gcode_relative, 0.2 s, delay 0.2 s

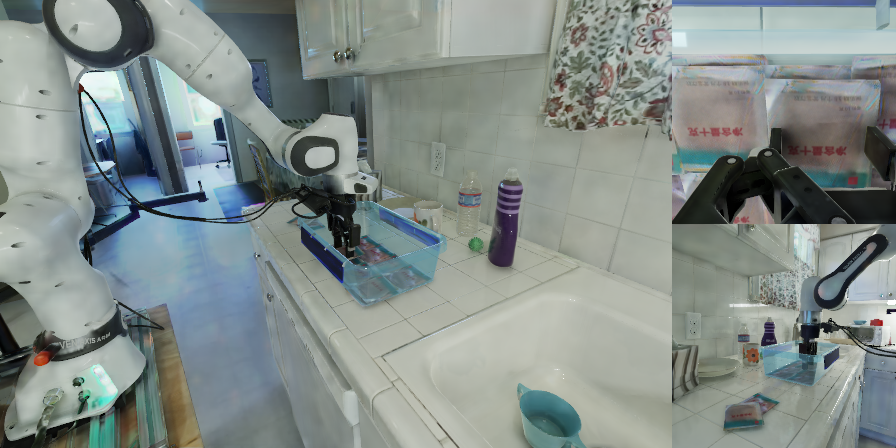R 565 -35 39, -1 2 -100, 10 99 2, 64. Camera 156 -695 438, 47 79 -38, 84 -53 -7

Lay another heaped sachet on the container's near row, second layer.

G91 G1 X-0.3 Y-0.3 Z-4.4 A0.0 B0.0 C0.0 S54.2
